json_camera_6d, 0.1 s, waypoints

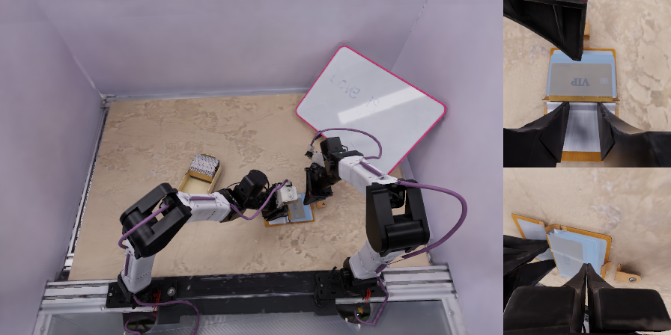R 181 107 968, -37 37 85, 93 9 37, 0. L 109 133 962, 86 15 49, 11 88 -46, 39. Camera 938, -2 -47 -88
{"right": {"position": [0.181, 0.107, 0.968], "rotation": [-0.056, -0.924, 0.379, 0.926, 0.094, 0.366], "gripper": 0.000}, "left": {"position": [0.109, 0.133, 0.962], "rotation": [0.501, -0.455, -0.736, 0.114, 0.878, -0.465], "gripper": 0.039}}

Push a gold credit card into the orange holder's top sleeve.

{"right": {"position": [0.181, 0.109, 0.968], "rotation": [-0.070, -0.921, 0.383, 0.927, 0.083, 0.367], "gripper": 0.000}, "left": {"position": [0.120, 0.125, 0.956], "rotation": [0.479, -0.451, -0.753, 0.124, 0.884, -0.450], "gripper": 0.040}}
